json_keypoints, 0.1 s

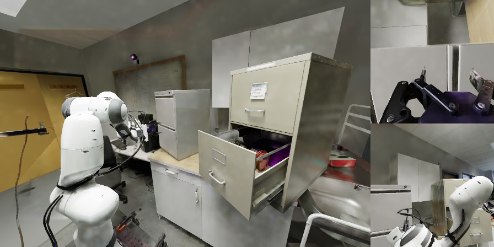R 648 243 365, 88 -47 0, 3 5 -100, 83. Camera -86 -495 639, 81 54 -24, 54 -84 -5
{"arm": {"points": [542.6, 299.8, 364.4, 646.7, 240.3, 416.4, 650.2, 246.0, 313.3]}}

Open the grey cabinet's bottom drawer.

{"arm": {"points": [563.5, 304.4, 364.0, 664.9, 257.7, 432.0, 679.9, 255.9, 329.8]}}
